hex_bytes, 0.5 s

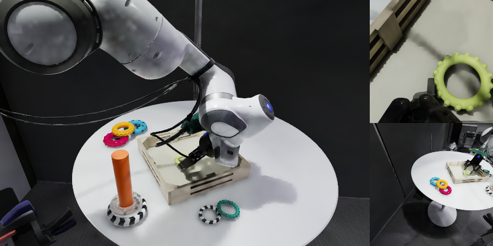R 11 505 658, -55 75 37, 58 2 82, 64. Camera 533, 0 48 88, 100 -1 0

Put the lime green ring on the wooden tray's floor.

7AA8068697FE8047ECBAC
